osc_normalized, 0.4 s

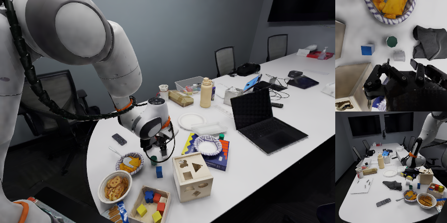R 515 -112 73, 12 7 -99, 86 49 14, 74. Camera 33 -380 683, 76 35 -55, 38 -92 -7

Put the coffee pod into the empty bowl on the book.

[0.000, 0.000, -0.002, 0.000, 0.000, 0.000, -0.70]
